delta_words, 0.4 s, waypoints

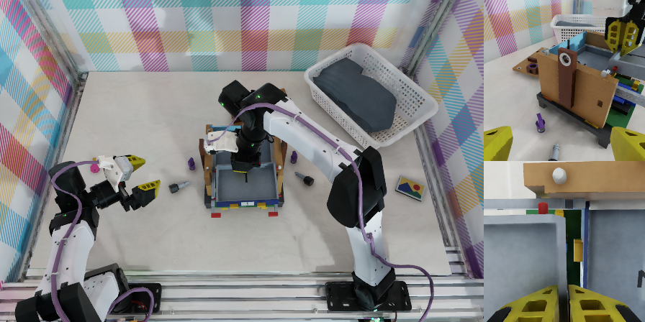R -19 798 450, -27 96 -7, -4 6 100, 5. L -235 777 417, 78 20 59, 61 -1 -79, 69. Camera 967, -1 87 50, 100 1 0

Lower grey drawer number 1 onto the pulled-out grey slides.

R left 7 up 3 away 14 tipaway 3 cw 1 tipleft 1 close 5 L right 0 ccw 1 open 1
